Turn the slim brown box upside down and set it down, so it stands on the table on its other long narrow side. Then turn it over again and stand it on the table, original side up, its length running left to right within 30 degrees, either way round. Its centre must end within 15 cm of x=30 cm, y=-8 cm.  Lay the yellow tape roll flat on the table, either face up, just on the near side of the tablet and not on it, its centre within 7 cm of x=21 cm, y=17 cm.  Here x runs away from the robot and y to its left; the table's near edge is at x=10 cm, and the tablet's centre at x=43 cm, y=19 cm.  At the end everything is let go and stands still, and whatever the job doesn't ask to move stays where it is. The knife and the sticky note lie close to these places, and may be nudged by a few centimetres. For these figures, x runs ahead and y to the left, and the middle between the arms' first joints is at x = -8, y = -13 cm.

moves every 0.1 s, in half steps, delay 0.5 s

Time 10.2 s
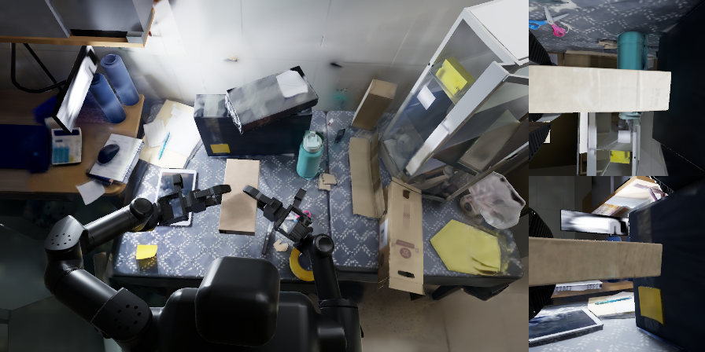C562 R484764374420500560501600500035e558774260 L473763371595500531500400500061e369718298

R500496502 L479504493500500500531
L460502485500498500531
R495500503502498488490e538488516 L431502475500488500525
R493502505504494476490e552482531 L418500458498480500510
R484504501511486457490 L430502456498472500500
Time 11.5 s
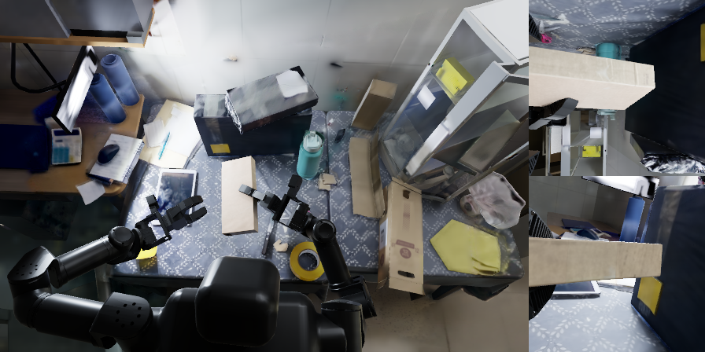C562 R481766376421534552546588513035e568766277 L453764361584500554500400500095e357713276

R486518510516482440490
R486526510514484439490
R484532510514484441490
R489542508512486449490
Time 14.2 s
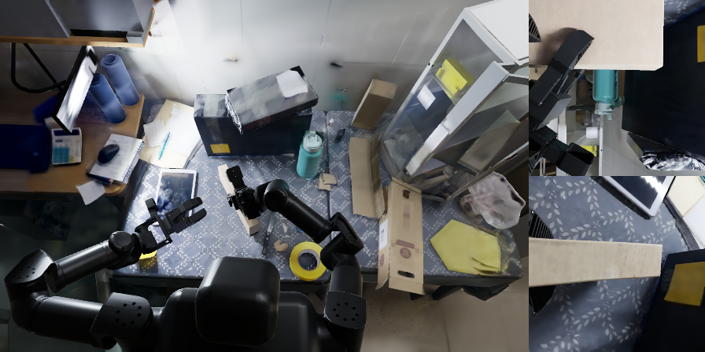C562 R474788380473582551589500546035e558744311 L453764360584500555500400500095e356713274

R498512498
R499514496e508494501
R499516496e508494501
R499512496
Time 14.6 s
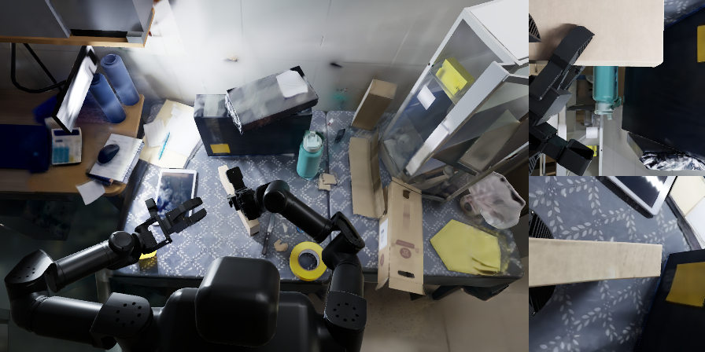C562 R474790381473582551588500547035e559743311 L453764360584500555500400500095e356713274

R500500500
R500500500
hold
hold
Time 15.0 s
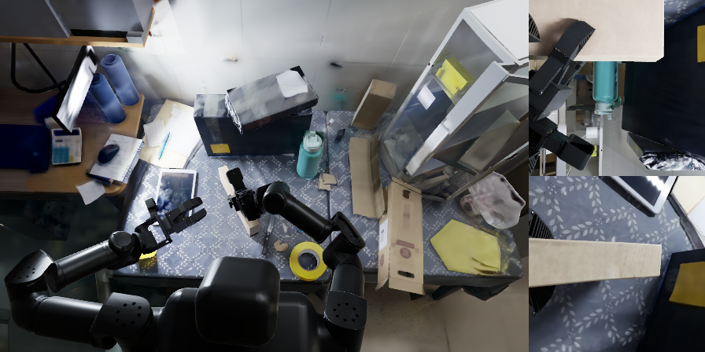C562 R474791381473581551589500546035e560743311 L453764360584500555500400500095e356713274

R498502498500500500540
R498502498500500500540
R498502498500500500540
R498502498500500500538
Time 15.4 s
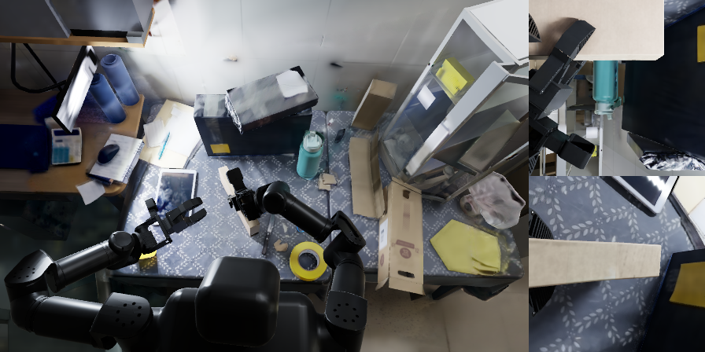C562 R474791381473582551588500547035e560742312 L453764360584500555500400500095e356713274

R498502498500500500525
R500502498500500500515
R500502500500500500506
hold
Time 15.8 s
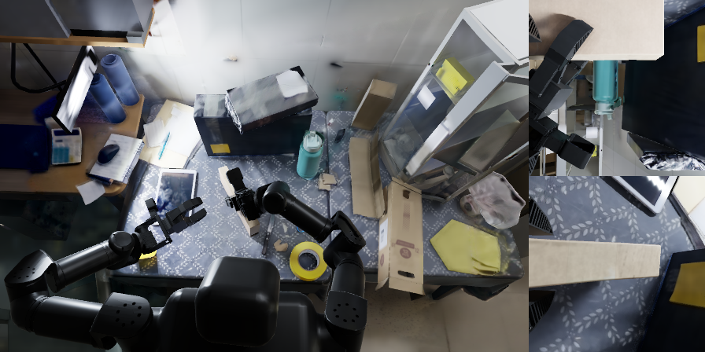C562 R474791381473582551588500547069e560742312 L453764360584500555500400500095e356713274

hold
hold
hold
hold
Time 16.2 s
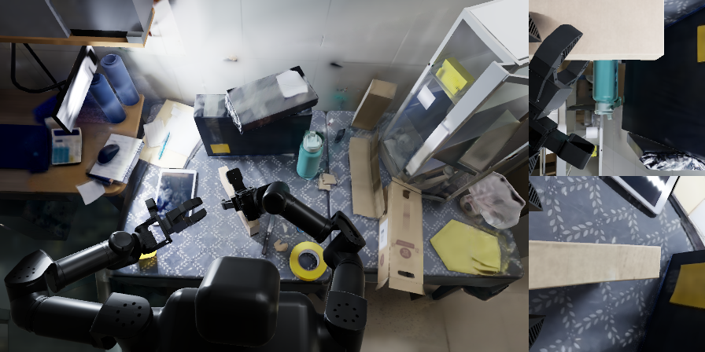C562 R474791381473582551588500547094e560742312 L453764360584500555500400500095e356713274

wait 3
R500500500500500500460
R500500500500500500460
R500500500500500500460
R500500500500500500460
R500500500500500500460
R500500500500500500460
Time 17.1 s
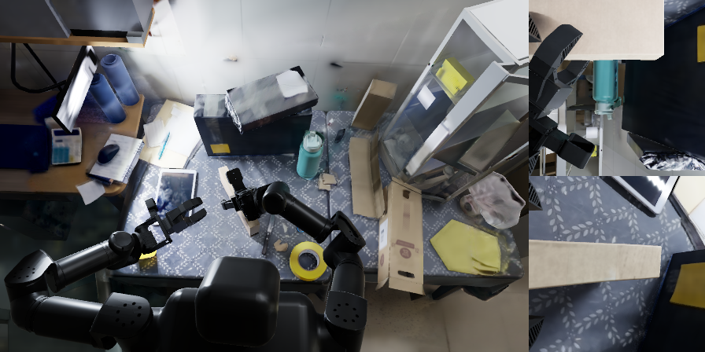C562 R474792381473582551588500547090e560742312 L453764360584500555500400500095e356713274

R500500500500500500463
R500500500500500500464
R500500500500500500465
R500500500500500500465
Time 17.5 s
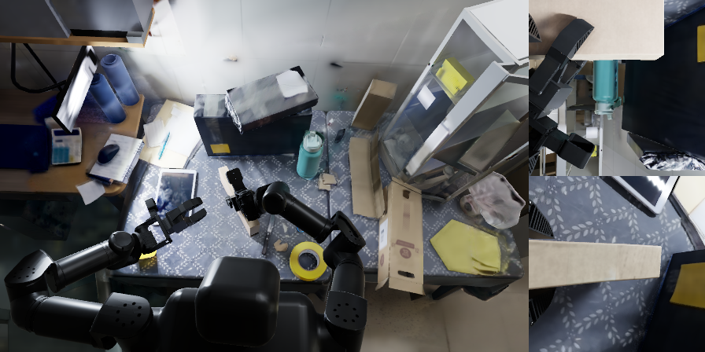C562 R474792381473582551588500547037e560742312 L453764360584500555500400500095e356713274

R502472498499502508490
R503446496498504514490
R504428499494510536490
R505426497489514553490
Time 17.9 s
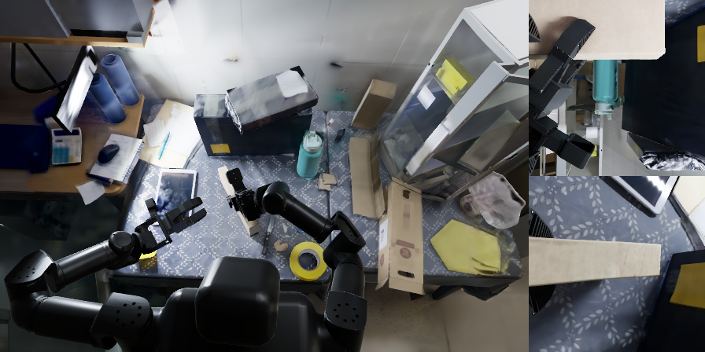C562 R474792381473582551588500547035e561743311 L453764360584500555500400500095e356713274

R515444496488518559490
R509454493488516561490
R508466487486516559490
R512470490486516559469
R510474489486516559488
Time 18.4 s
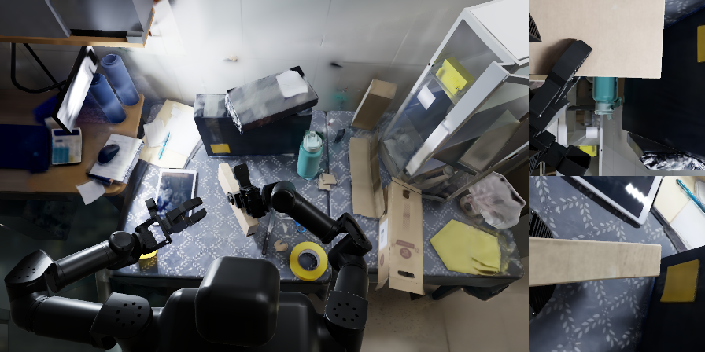C562 R475781379458577549588523541036e567745307 L453764360584500555500400500095e356713274

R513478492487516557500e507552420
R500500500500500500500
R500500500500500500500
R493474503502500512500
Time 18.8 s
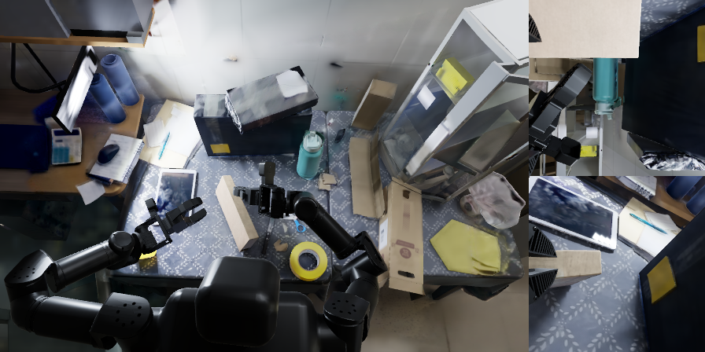C562 R475772378433557548573562528000e576752295 L453764360584500555500400500095e356713274

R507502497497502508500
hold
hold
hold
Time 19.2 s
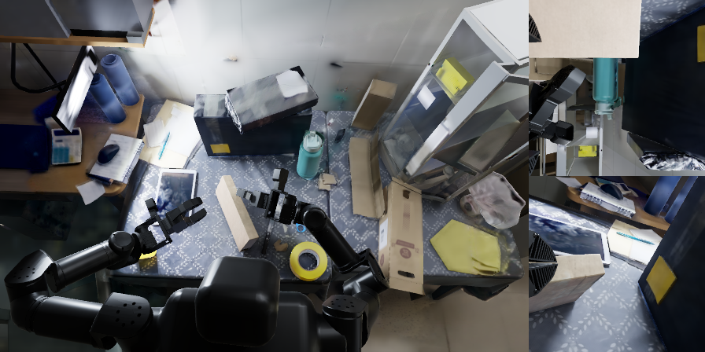C562 R476769377426546550562575523000e577757287 L453764360584500555500400500095e356713274

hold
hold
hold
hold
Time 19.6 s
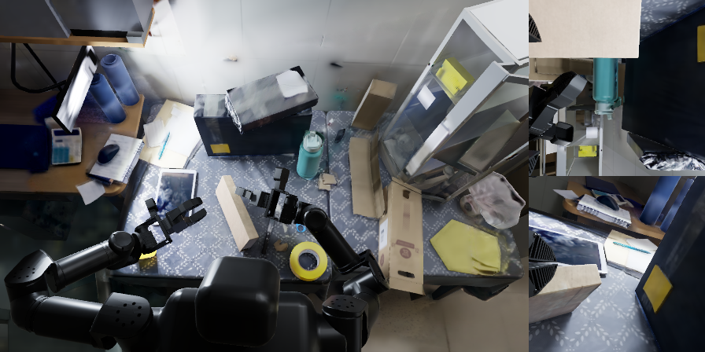C562 R476770377425545550560577521000e577757288 L453764360584500555500400500095e356713274

R500494498502498490521
R503490494503494480521
R500480488507488467539
R503482482507484457528
R499484480507482455539
R501492482510484453528
R499502482506486461539
R499504484505488466528
R502506490504492476529
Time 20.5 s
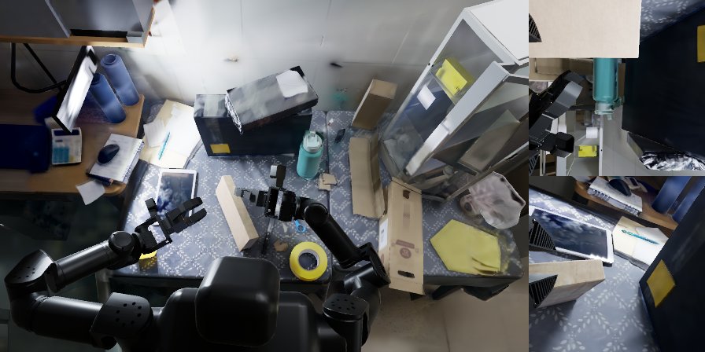C562 R478769374434560546574562527035e577752294 L453764360584500555500400500095e356713274

R497502491503492484518
R500502498502496490510
R498500500
Re494506499
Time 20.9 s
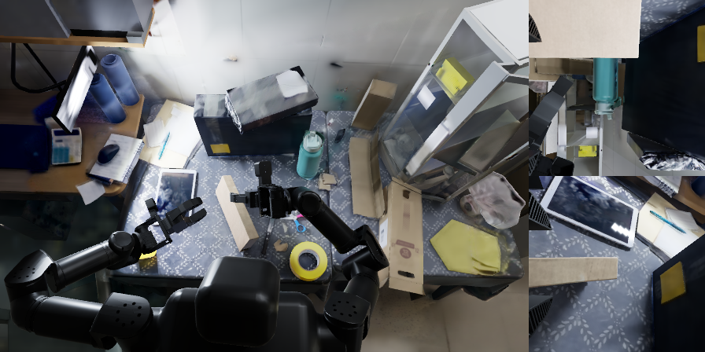C562 R479769370450575543586537536076e575745303 L453764360584500555500400500095e356713274

hold
hold
hold
hold
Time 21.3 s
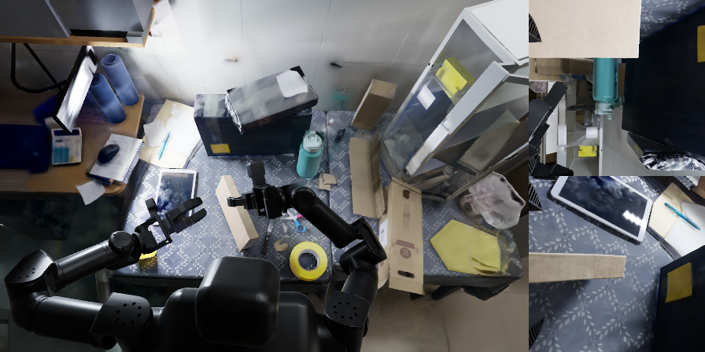C562 R479769369453578542587530540094e573743306 L453764360584500555500400500095e356713274

R500514500499500504500
R498530498497500508500
R495556491494502509500
R487568490495502507500
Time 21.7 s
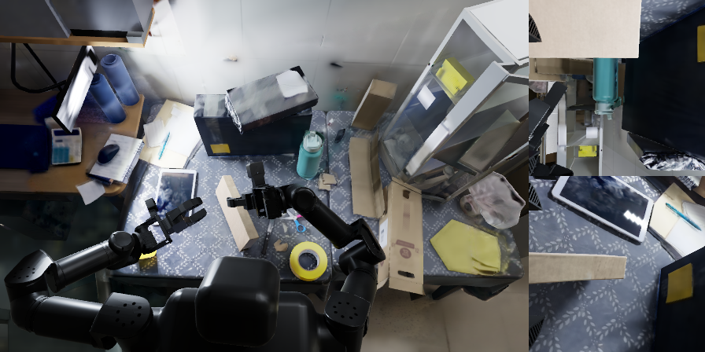C562 R479769369454578542587530540094e573744305 L453764360584500555500400500095e356713274

R486566486495500505487
R482554487497498504487
R485540490498500502475
R487530490498500500481
R493516493500500500460
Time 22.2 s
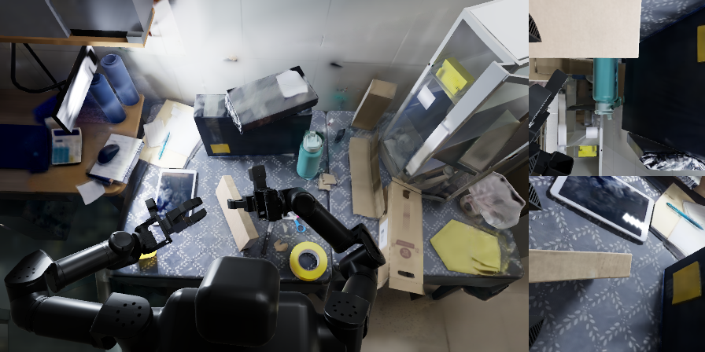C562 R478778369450576541585535539094e573748302 L453764360584500555500400500095e356713274

R495506495500498502460
R497500495500498502460
R500502498498500500460
R502502498498500500463
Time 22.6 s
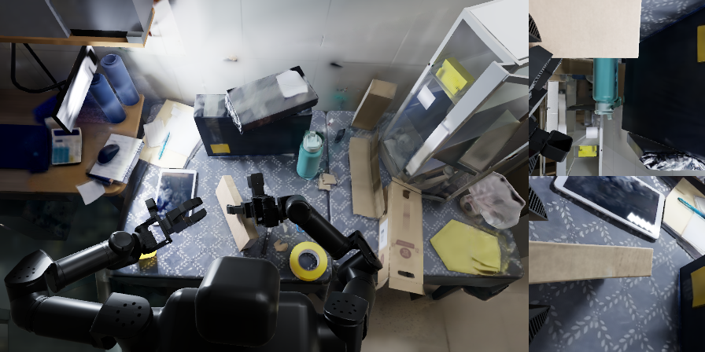C562 R475787368449576541585536538071e572751299 L453764360584500555500400500095e356713274

R502502500500500500464
R502502500500500500464
hold
R502476500499502504490
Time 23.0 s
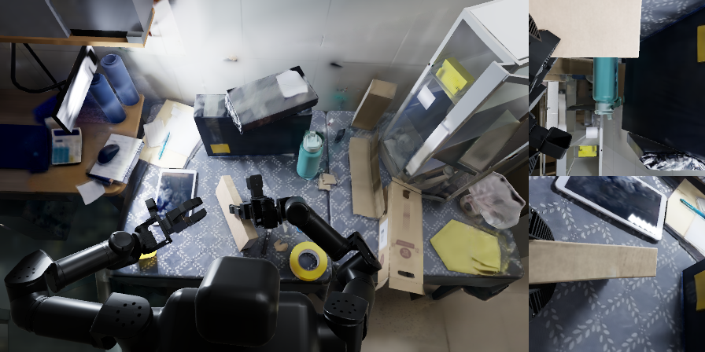C562 R474787367448576540584537539036e572752298 L453764360584500555500400500095e356713274

R502452500498504510490
R505430507495510532490
R507424509492516547490
R515444510491520553490e520536436
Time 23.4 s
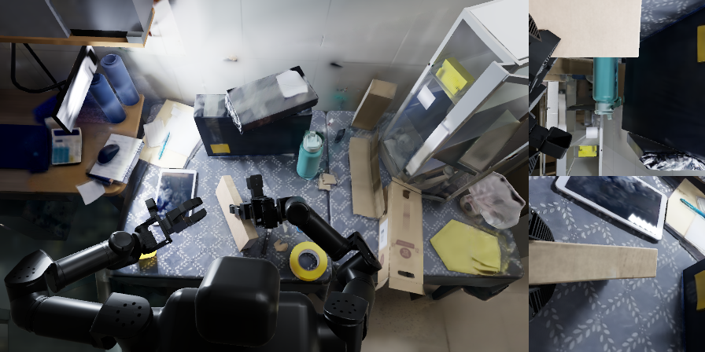C562 R475787367448576540584537539036e572752298 L453764360584500555500400500095e356713274

R509454508491518555490e510544429
R513468508489520553490
R513468508489520553490
R513474506489518555490
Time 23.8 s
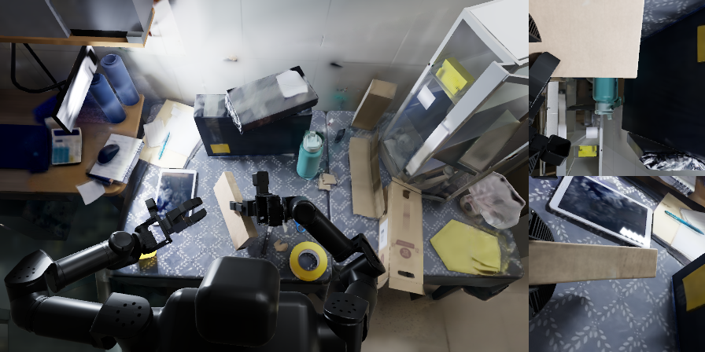C562 R476777368438567541578554531036e575754294 L453764360584500555500400500095e356713274

R515476508489518555490
R515478508489520555490
R515480508489520553490
R513486506491516545490
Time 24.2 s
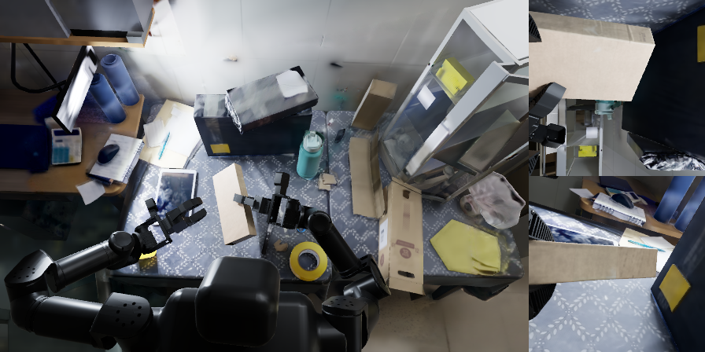C562 R478769369422543546555582517035e577761280 L453764360584500555500400500095e356713274

R511488508492514539490
R509488508495510530490e470518471
R505490505496508522490
R505490505498504512490
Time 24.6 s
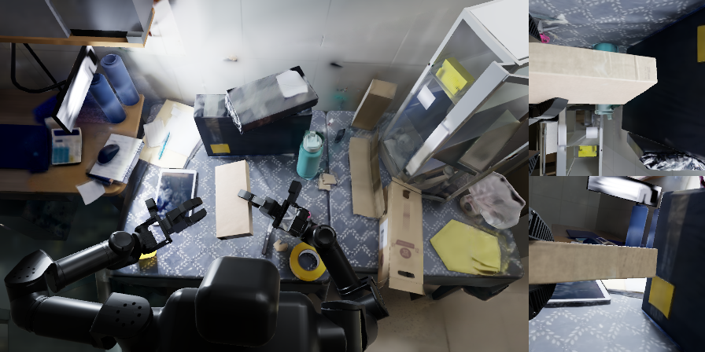C562 R481765371418515555522597506035e575767268 L453764360584500555500400500095e356713274

R504492503
R502490502
R502490502
R502490502
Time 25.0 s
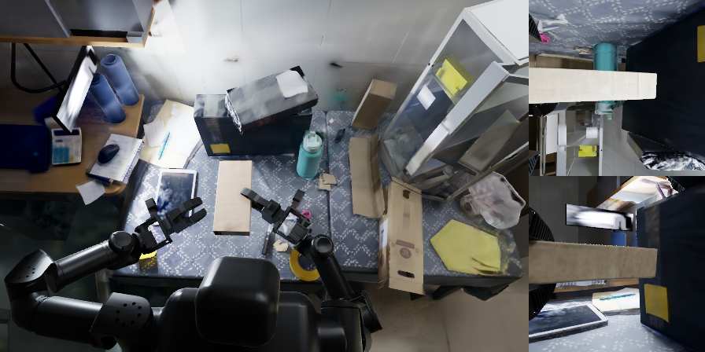C562 R482764372420501560501600500035e570770261 L453764360584500555500400500095e356713274

R500492502
R500492502
R500494502
hold
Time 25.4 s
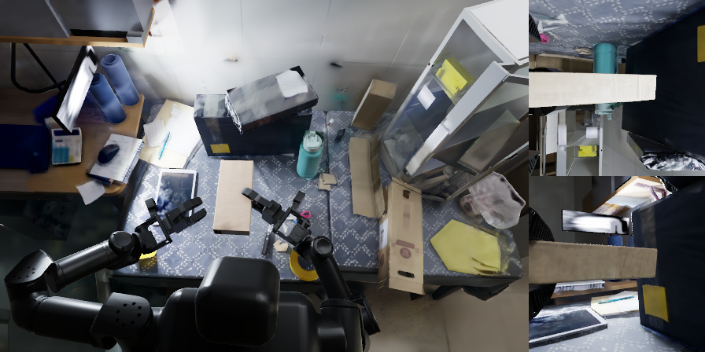C562 R483764372420500561499600499035e569771260 L453764360584500555500400500095e356713274

hold
hold
L513500510
L525500520
L547498534500502498491
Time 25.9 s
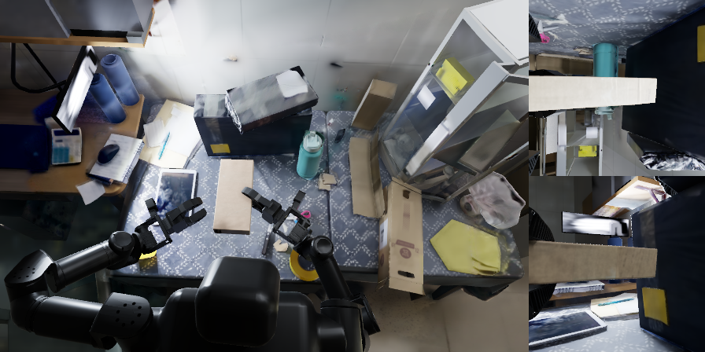C562 R483763372420499561499600500035e569771260 L453764360584500555500400500095e357713275

L559498546500500498491
L558496542500500500481
L547498534500502500485
L530498527502500500479
L523498522502500500486
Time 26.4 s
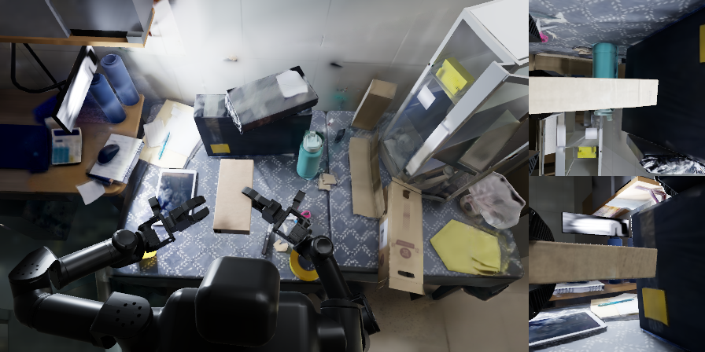C562 R483763372420499561499600500035e569771260 L458764364584500554500400501094e358714279

L510498512500500500460
L503498505500500500460
L500498502500500500460
L500498502500500500460
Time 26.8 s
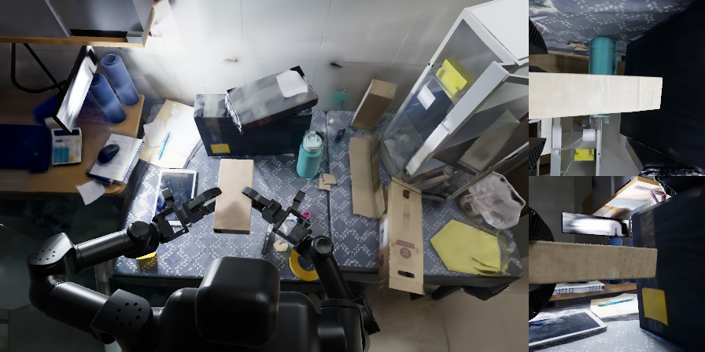C562 R483763372420499561499600500035e569771260 L468764371584500554500400501073e362717287

L500498502500500500462
L500498502500500500463
L500498502500500500463
R498502498500500498529
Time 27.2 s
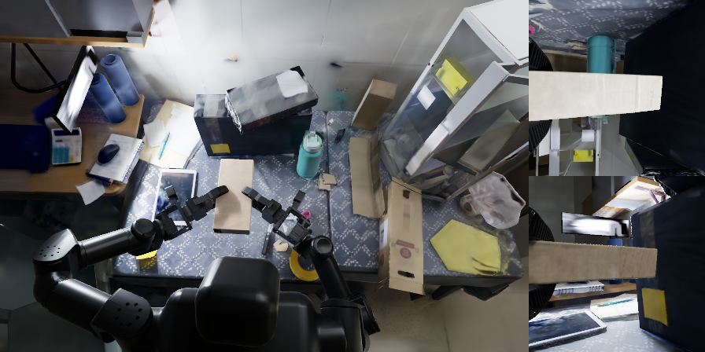C562 R483763372420499561499600500035e569771260 L469764372584500554500400501038e363718289

R498502498500500498529
R498502498500500500526
R500506500500500500512
R500506500
R500504498
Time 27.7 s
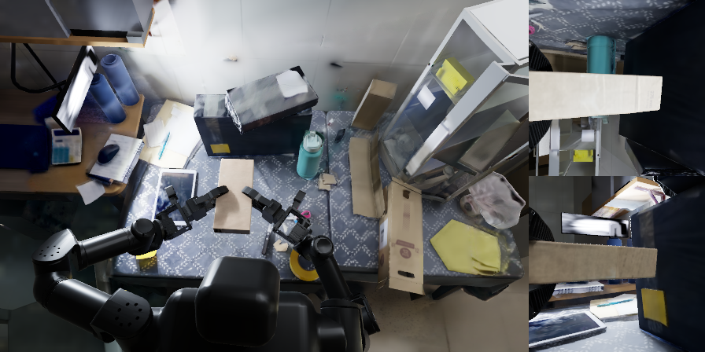C562 R483763372421499561499600500037e569771260 L469764372584500554500400501037e363718289

hold
hold
R519502481500500498500
R540504464503498494500
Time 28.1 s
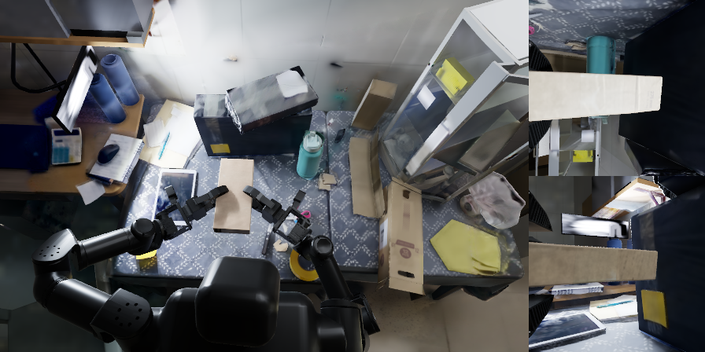C562 R483763372421499561499600501063e569771260 L469764372584500554500400501037e363718289

R575510439510494485500 L503502496509506508490
R594514420518488475500 L503502494516514515490
R599524413526484464500 L503506492524522526490
R594524410529480458500 L505508493531530535490
R585526412532478454500 L505506493533532536490
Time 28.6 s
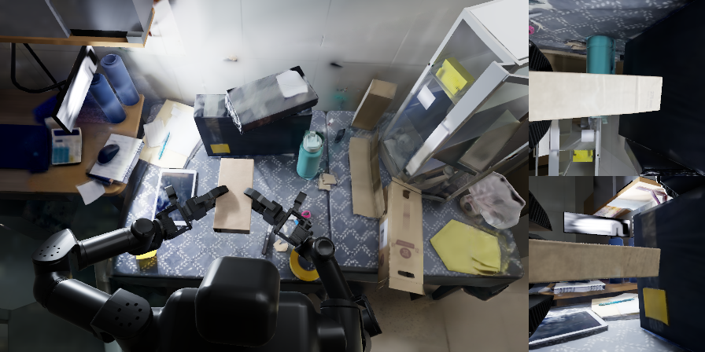C562 R486764368420500560501600501063e575768256 L469764372584500554500400501037e363718290

R580526416534478453500 L505506497533530536490e508490515
R572526420532478452500 L505508495535532536490e507492517
R567526424532476452500 L505504497535532536490
R563524425532476452500 L505504497535530536490
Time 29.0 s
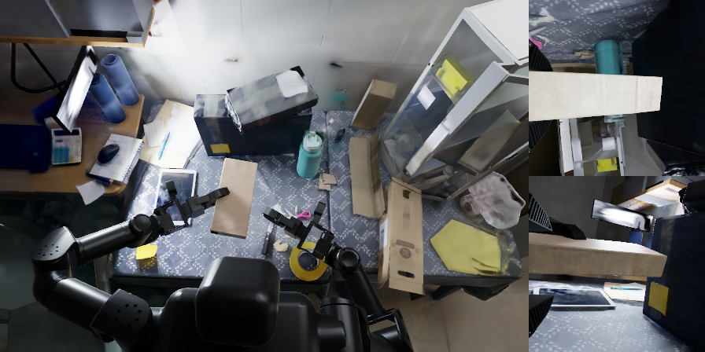C562 R504768350414510551522595520063e592757245 L470765370591508540516403483037e364716291

R562524429532478452500 L504502499535532534490
R558522428534476453500 L505506497535532536490
R558522430534476453500 L505506497535532536490
R556522428532478454500 L507508493535532534490
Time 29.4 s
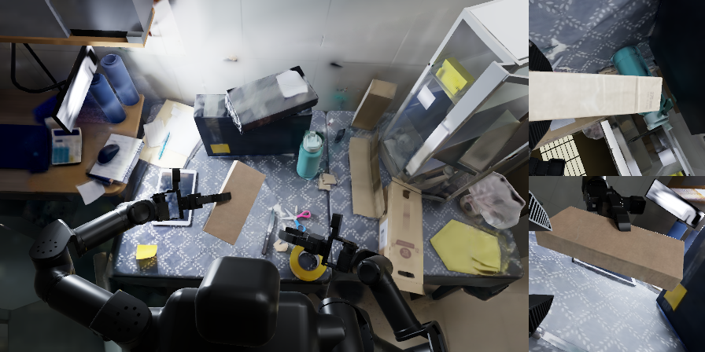C562 R519774334413529540547575547063e604741234 L471767367594525522532417455037e365713295

R557524426532478454500 L510510489533534534490
R549522435526480462500 L508516489533534536490
R541518444521484469500 L508516491535532536490
R531514460516488476500 L508524487535532536490e519490521
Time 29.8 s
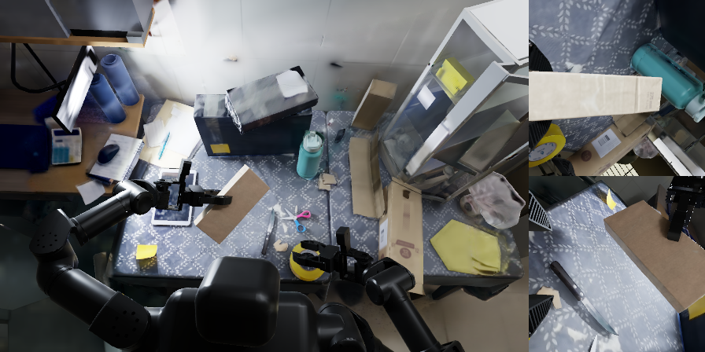C562 R532780320421549536557541571063e605728220 L471769367588546510538442428037e368708300

R521510469511492484500 L508530487533534536490e521494524
R510504485505496493500 L510538487528530529490
R503500494 L510544489522524524490
L504548490514514516490
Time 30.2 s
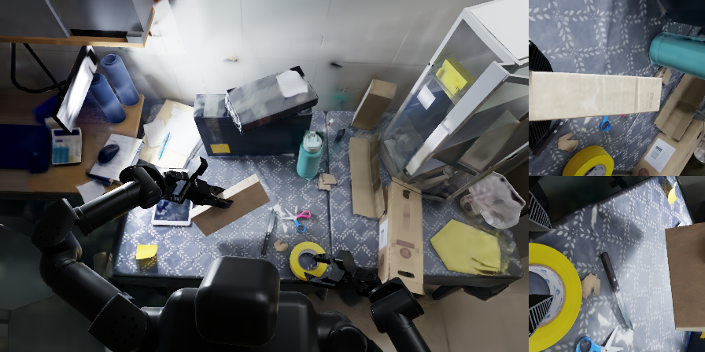C562 R542785307432563537553508585063e600719205 L471772365575566504530471409036e371704304

L505542493507508509490
L503526494
L503512496
hold
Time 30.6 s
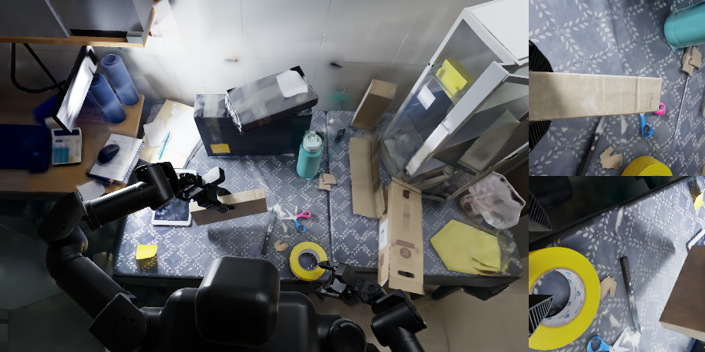C562 R545786303435566537550500587063e597715200 L472780364560580506514496401036e375703308

hold
L500508500
L500514500
L500516500
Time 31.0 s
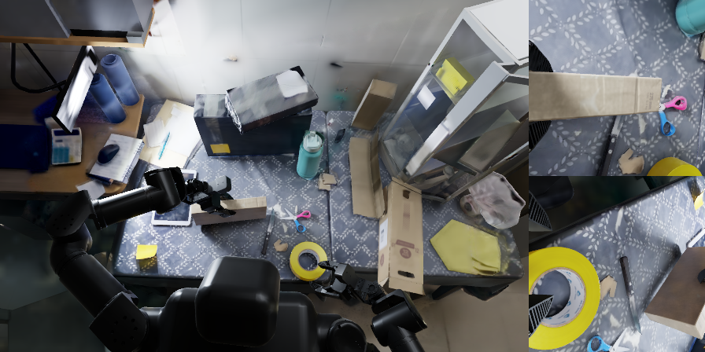C562 R545786303435566537550500587063e597715200 L472785363557582506511499401036e377704310

L502516500
L502516500
L500516500
L500516500
L500518500
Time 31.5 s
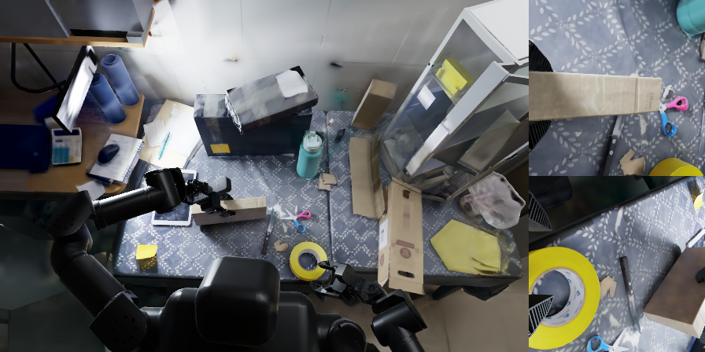C562 R545786303435566537550500587063e597715200 L472787363557582506511500401036e377704310

L500500500
L500500500500500500490
hold
hold
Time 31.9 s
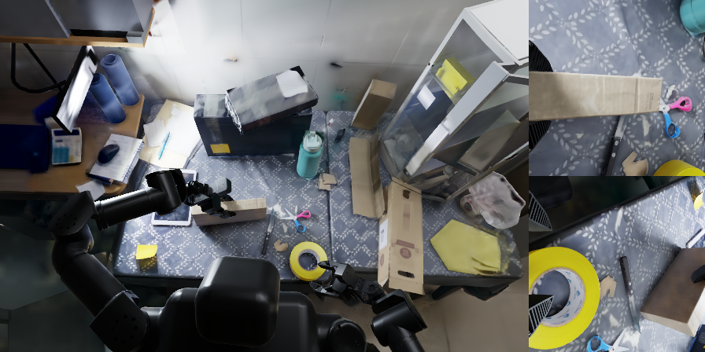C562 R545786303435566537550500587063e597715200 L472789363557582506511500401036e377705310

L500502500500500500540
L500502500500500500540
L500502500500500500536
L498502500500500500519
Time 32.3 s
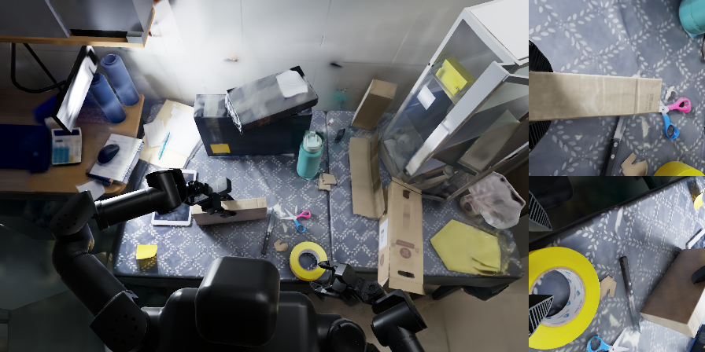C562 R545786303435566537550500587063e597715200 L473788364557582506510500401036e377705310

L498502500500500500506
hold
hold
hold
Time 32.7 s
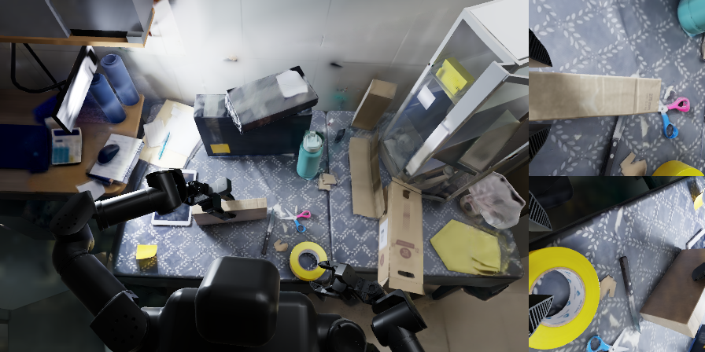C562 R545786303435566537550500587063e597715200 L473788364558582506510500401070e377705310

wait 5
R487510506 L490480498
R473520514 L480462499
R458540522 L466430499
R449556526 L456410495
R459558518 L460412500
R470554511 L468426499
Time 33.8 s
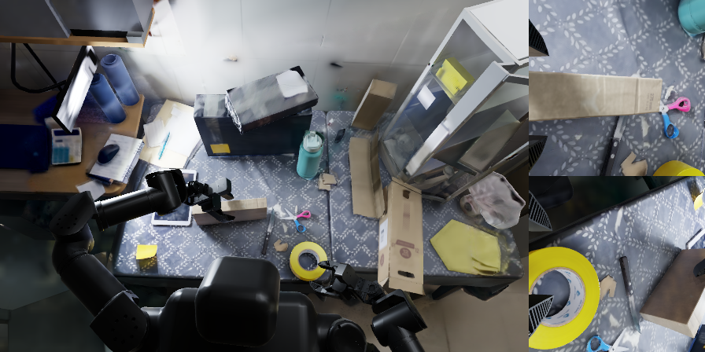C562 R544787304435566538550500586063e598716202 L472788363557582506510500401075e376704309

R484542510 L478446496
R489532506 L484460499e486500484
R495516503500500500460 L494480497e493506491
R500506502500500500460 L500492498
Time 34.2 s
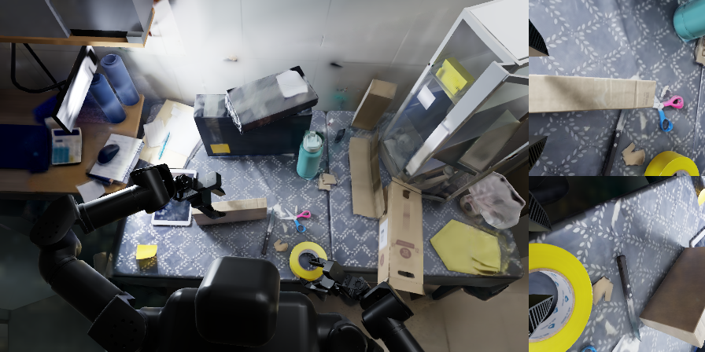C562 R536796308435566538550500587063e603720210 L463773363557582506511500401075e371700304

R502502502500500500460
R502504500500500498460
R500502500500500498460
R500502500500500500460
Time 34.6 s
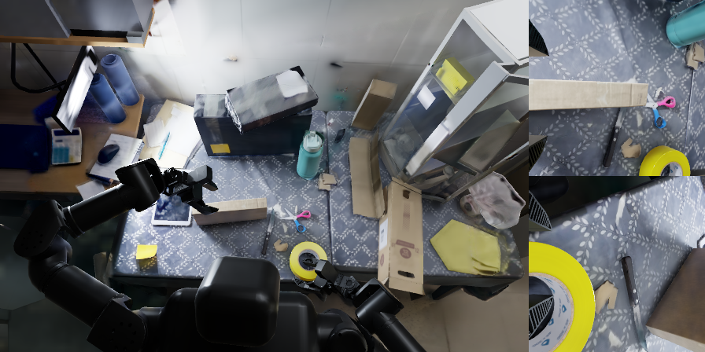C562 R533802309435566537550501587056e605724215 L460765363558581506511500401075e368698300

R489474502
R477448502500498500490
R424424508504490501490
R381422511504484501490
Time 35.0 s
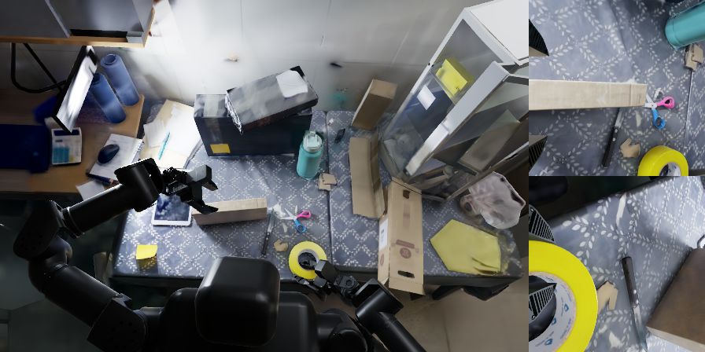C562 R533802309435566537550500587040e605724216 L460765362558582506511500401075e368698300

R348432510504478503490
R344450511506476501490
R340468511504476501490e439652652
R322470514506474503490e387678662
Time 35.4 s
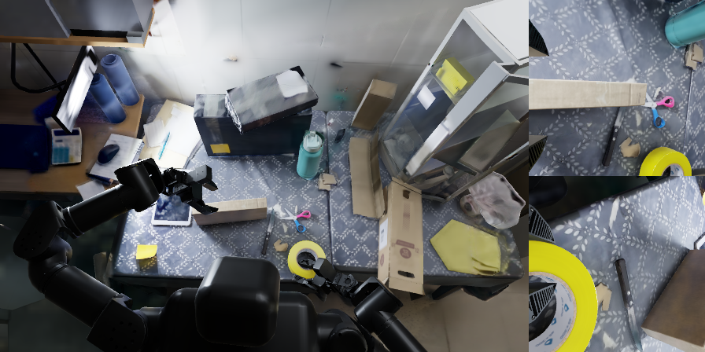C562 R528796309436568536550502587040e607725221 L460765362558582506510500401075e368698300

R299468512506470503490e351666681
R296468512508468503490e337624682
R314478510508470503490
R338492510504478501490
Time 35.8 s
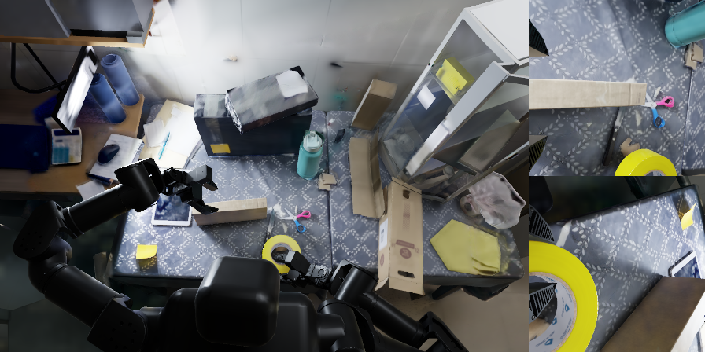C562 R504789311432568528540502591040e604739244 L460765362558582506510500401075e368698300

R348504512502480500490
R344504511502480502490
R350518512502480500490
R351524508502480500490e397470573
